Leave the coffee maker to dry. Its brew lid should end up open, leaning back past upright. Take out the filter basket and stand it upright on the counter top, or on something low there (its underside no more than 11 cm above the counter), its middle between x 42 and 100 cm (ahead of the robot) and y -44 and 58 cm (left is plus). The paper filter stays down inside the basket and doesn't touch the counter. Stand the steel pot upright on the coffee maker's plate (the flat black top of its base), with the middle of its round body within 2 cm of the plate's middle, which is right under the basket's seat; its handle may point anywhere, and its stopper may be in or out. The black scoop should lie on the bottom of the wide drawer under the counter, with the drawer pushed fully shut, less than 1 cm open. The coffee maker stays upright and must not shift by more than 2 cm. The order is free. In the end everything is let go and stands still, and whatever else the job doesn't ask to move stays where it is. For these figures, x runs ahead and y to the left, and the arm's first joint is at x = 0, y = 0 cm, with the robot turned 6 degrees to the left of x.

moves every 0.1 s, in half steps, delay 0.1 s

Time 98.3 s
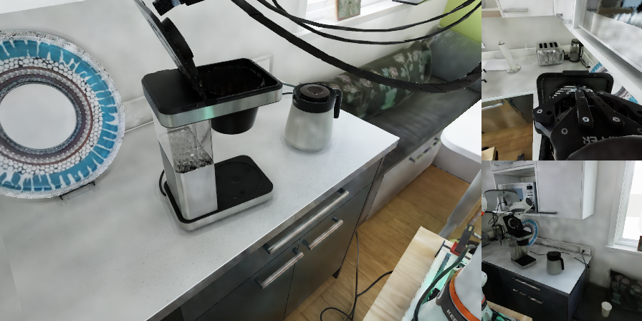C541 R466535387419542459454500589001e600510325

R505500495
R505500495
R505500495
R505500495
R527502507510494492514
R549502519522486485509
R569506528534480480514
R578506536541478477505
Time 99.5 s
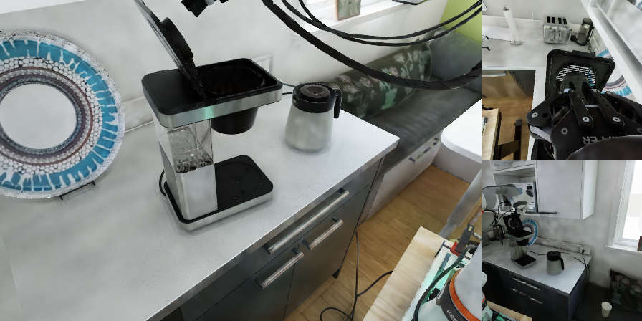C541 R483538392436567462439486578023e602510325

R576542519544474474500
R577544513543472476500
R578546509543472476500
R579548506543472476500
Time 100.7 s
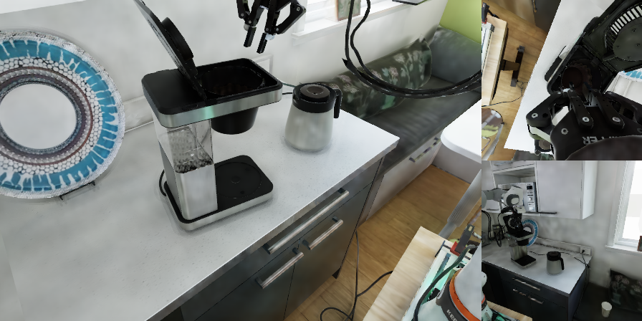C541 R509557395473596493412479543024e610509315

R525542506526484488500
R520536509521486489500
R516532508521486491500
R516528510518486492500
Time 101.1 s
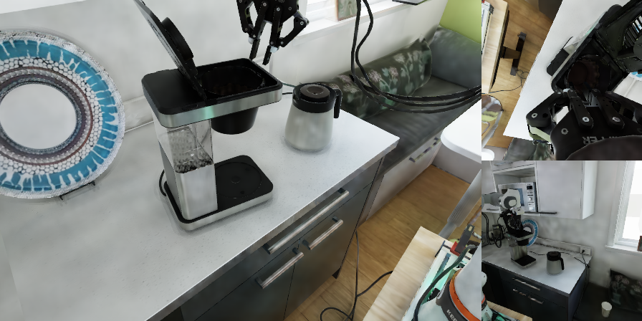C541 R511561395478597499410480537024e612509313

R516528510518486492500
R516526510518486492500
R515520508516488494500
R511514507512490495500
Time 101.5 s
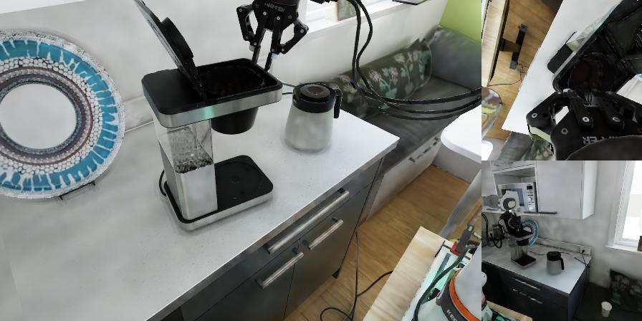C541 R511564396480598502408480534024e612509312

R511508507509492496500
R510506509509492498500
R510506509509492498500
R510506509509492498500
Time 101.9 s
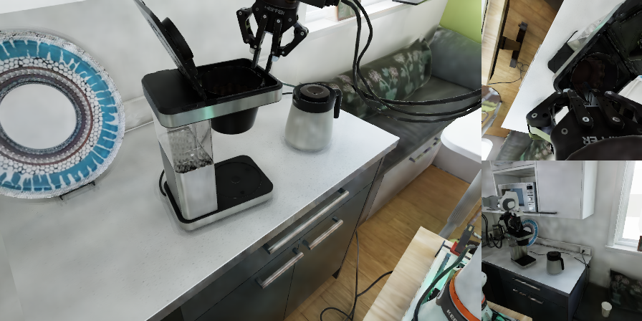C541 R512565396480598504407480532024e613509312

R509506506507494498500
R507504504504498499500
R504502501
hold
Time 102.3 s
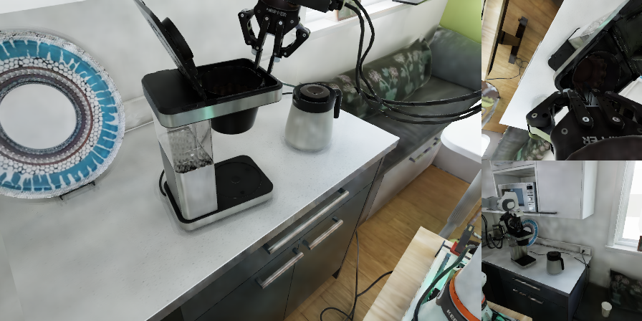C541 R513565396481598506407480530024e613509311

hold
hold
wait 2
R498528501
R497558503
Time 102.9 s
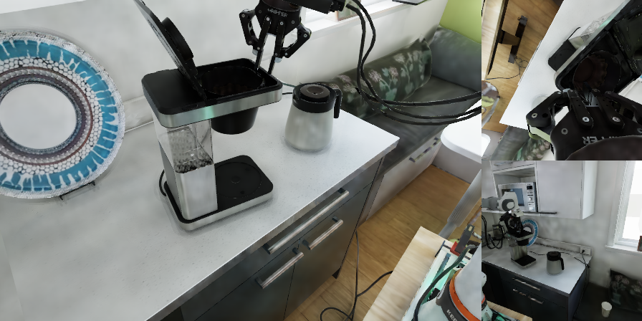C541 R513566396481598506407480530024e614509311

R500570502
R500570500
R500546500
R498522500
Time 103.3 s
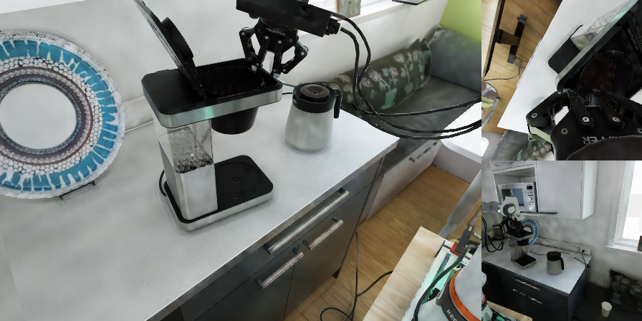C541 R513575397481598506407480530024e614509311

R498508500
hold
R500500500500500500477
R500500500500500500477
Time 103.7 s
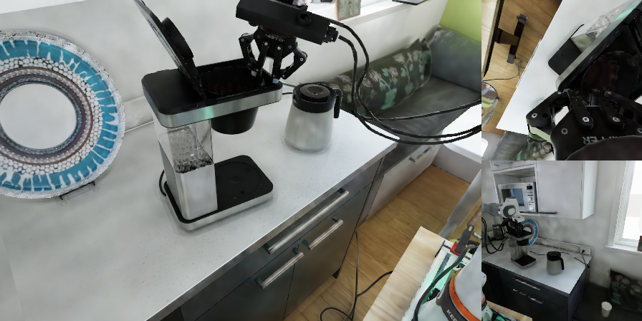C541 R513576397481598506407480530016e614509310

R500500500500500500480
R500500500500498500490
hold
hold
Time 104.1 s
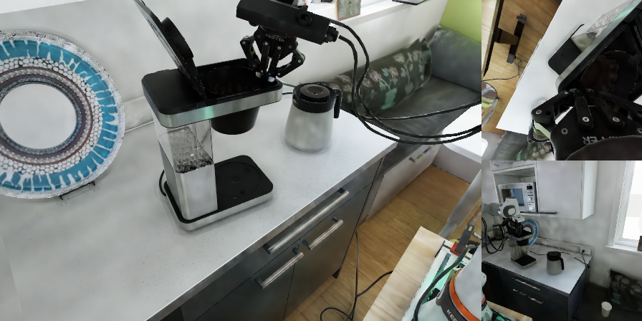C541 R513576397481598506407480530004e614509310

R499480498
R499458498498500501497
R497434497
R497416497497500503497
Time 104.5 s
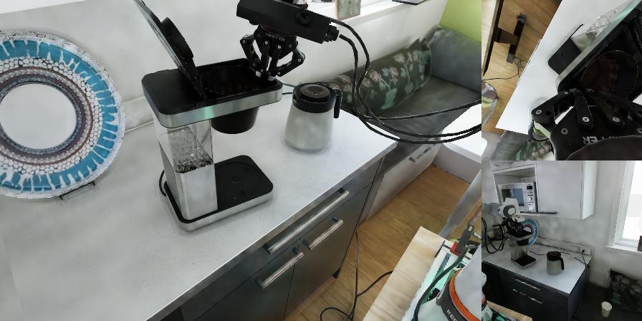C541 R513574397481598507407480530004e614509310

R497400497
R497392497
R497384497495500503497
R495378497493502502497
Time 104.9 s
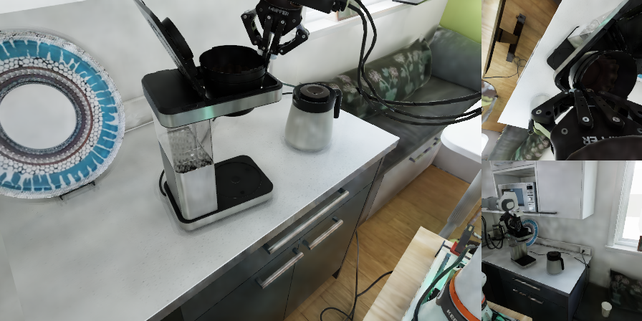C541 R513559396479598507407478529004e614509310

R492376498494502500497
R490376499494502500497
R485412502494502500497
R482448506492502500497
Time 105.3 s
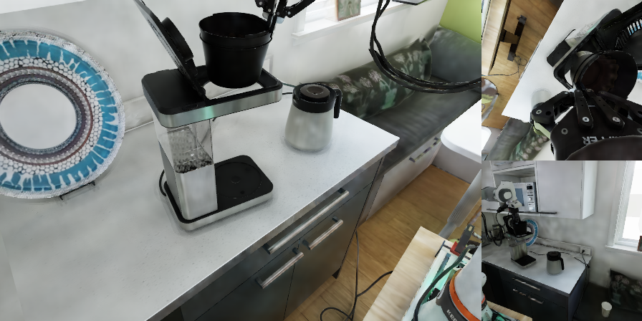C541 R514543395479597508407477528004e613509311

R482478508492504500497
R482492506492504500497
R484494504492504500497
R487490501492504500497
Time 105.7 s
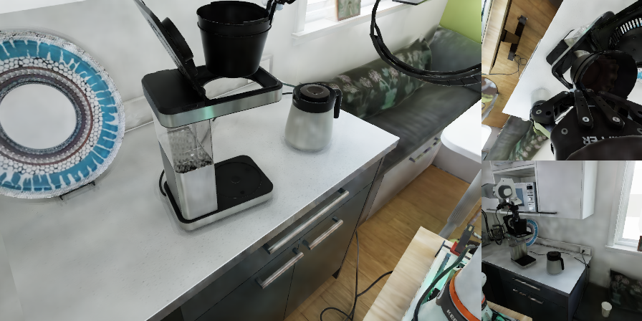C541 R514543396479598507407478528004e612509312

R489488501494504500497
R492488500
R496492501
R498496500
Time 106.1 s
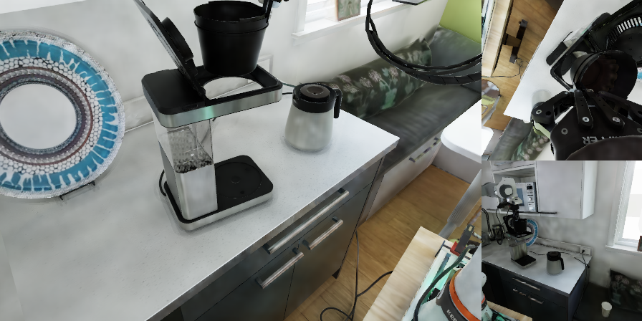C541 R512541397479598505407479530004e610509314

hold
hold
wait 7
R532502506500506500497
R561502513500512500497
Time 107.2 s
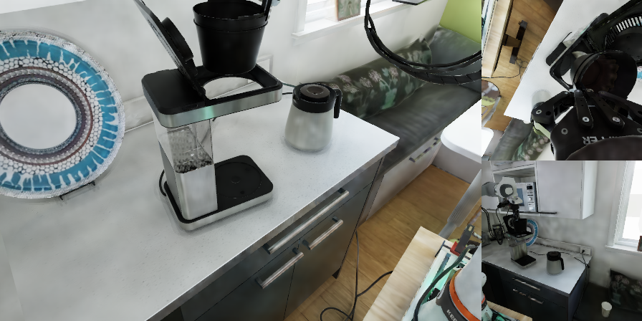C541 R512541397479598505407479531004e610509314

R588502520500516500497
R579502514502514500497
R585502513502516499497
R590504512504516499497
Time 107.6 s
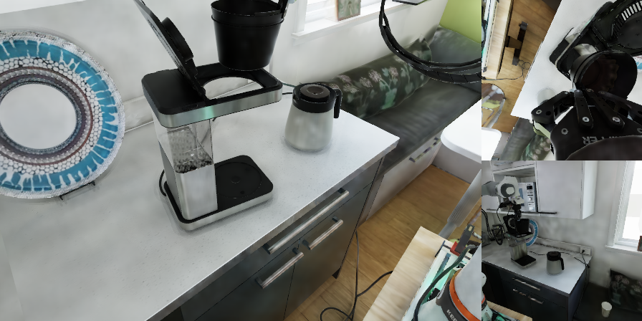C541 R522541400479598505410479538004e613509312

R599506517505518497497
R583506515505516497497
R589508516505516497497
R593510517505518495497
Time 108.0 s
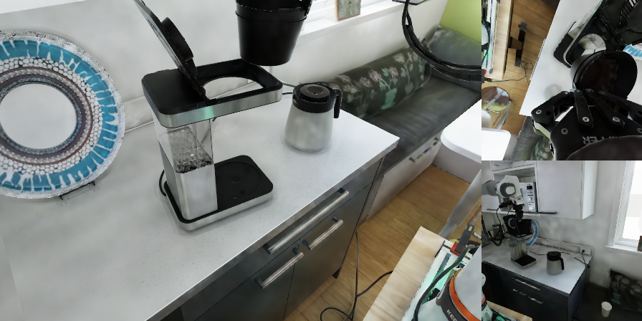C541 R534540403478597506414478546004e618509308

R604512522503520495497
R584510517503516495497
R586516520503516495497
R587522522506518493497
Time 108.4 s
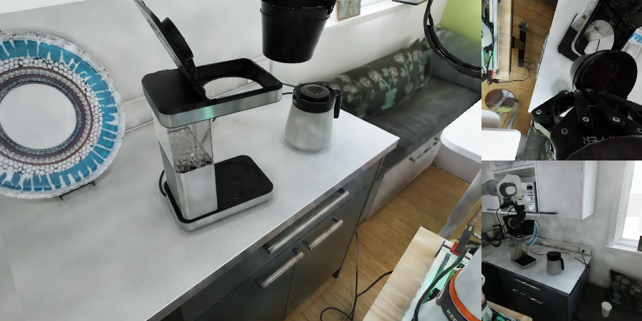C541 R544541406479597507418478553004e621510305

R598528527506522493497
R580524520505518495497
R579532524505518495497
R578540528507518496497
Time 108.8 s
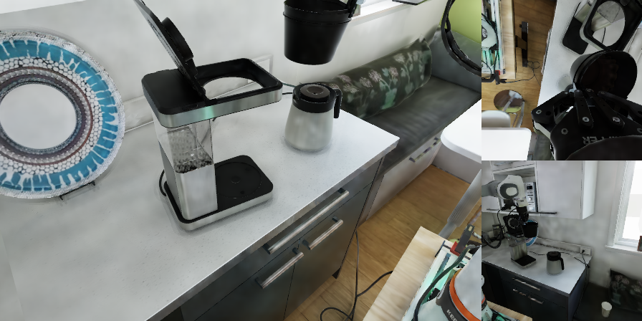C541 R556544409481598508423480560004e623510302

R584548536507522496497
R567542529507518496497
R564548531507518496497
R564554533507518496497
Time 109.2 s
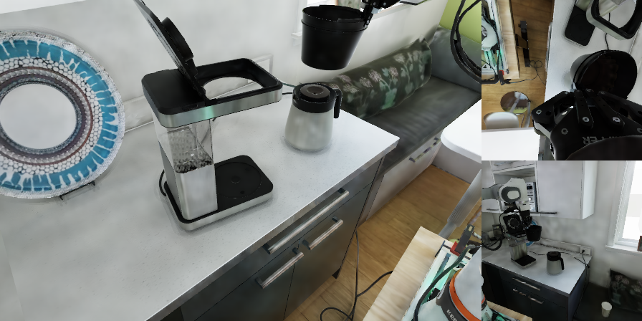C541 R566550414482598510429481568004e625511300

R571564537507520496497
R559552529507516496497
R559558529507516496497
R557560529508516494497
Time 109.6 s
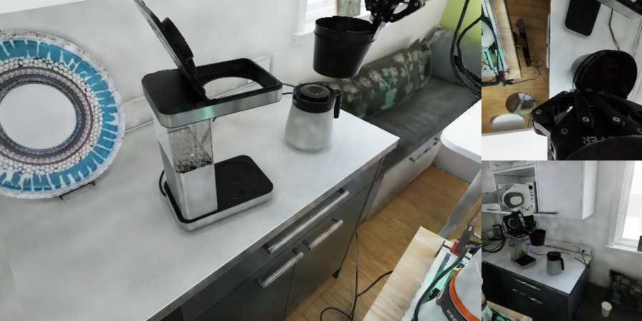C541 R574558418483598511435481574004e625511299

R564570533508520494497
R553556526508516494497
R555560528507516496497
R556562531507516496497
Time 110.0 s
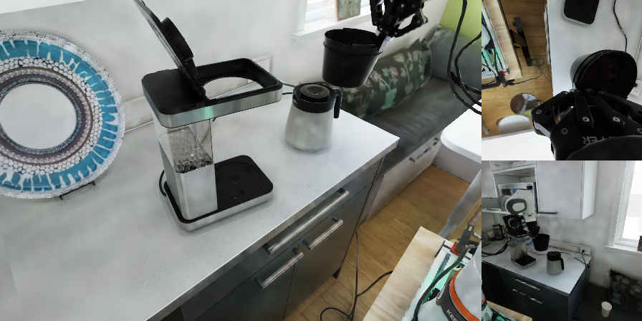C541 R581567422485598513442481579004e625511299

R563570537508518494497
R552558530508514494497
R554562532506514493497
R555564535506516493497
